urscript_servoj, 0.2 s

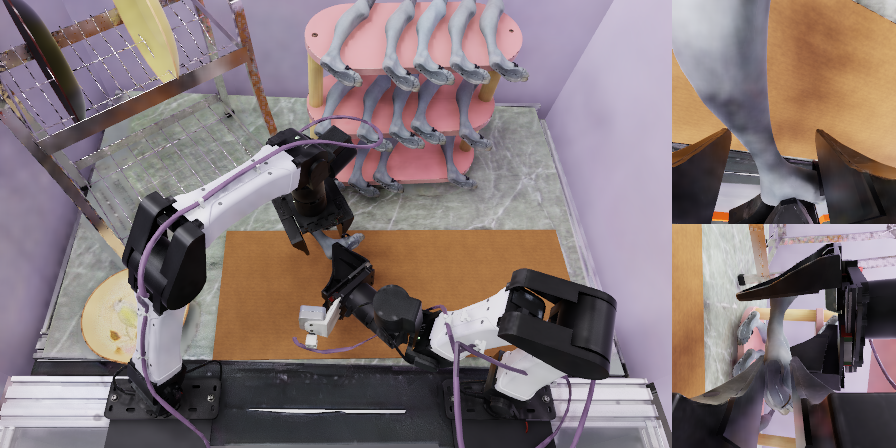R joints 67 88 19 62 23 -83, 231 -2 145, 71 69 -12, 14 3 99, 21. L joints -42 113 100 -69 -1 -66, 275 22 124, 11 -8 -99, 41 -91 12, 71. Camera -184 19 944, 52 -2 -86, 0 -100 3
servoj([1.1750, 1.5419, 0.3269, 1.0829, 0.3991, -1.4435]) # right
rq_move(195) # right
servoj([-0.7312, 1.9660, 1.7402, -1.2105, -0.0215, -1.1541]) # left
rq_move(48) # left

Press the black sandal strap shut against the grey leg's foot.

servoj([1.1750, 1.5419, 0.3269, 1.0814, 0.3991, -1.4431]) # right
rq_move(255) # right
servoj([-0.7478, 1.9431, 1.7231, -1.2207, 0.0019, -1.1577]) # left
rq_move(45) # left
